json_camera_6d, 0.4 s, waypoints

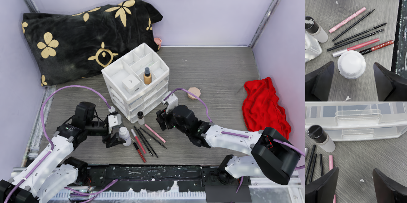R 46 61 962, -56 -37 75, 79 -53 32, 56. L -124 133 902, 86 10 49, 18 85 -49, 63. Camera 966, -1 -49 -87
{"right": {"position": [0.046, 0.061, 0.962], "rotation": [-0.274, -0.765, -0.583, 0.786, -0.528, 0.323], "gripper": 0.056}, "left": {"position": [-0.124, 0.133, 0.902], "rotation": [0.471, -0.515, -0.716, 0.179, 0.851, -0.494], "gripper": 0.063}}

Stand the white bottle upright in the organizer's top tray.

{"right": {"position": [-0.013, 0.089, 0.952], "rotation": [-0.233, -0.660, -0.714, 0.711, -0.616, 0.338], "gripper": 0.056}, "left": {"position": [-0.125, 0.133, 0.908], "rotation": [0.476, -0.508, -0.717, 0.194, 0.857, -0.478], "gripper": 0.024}}
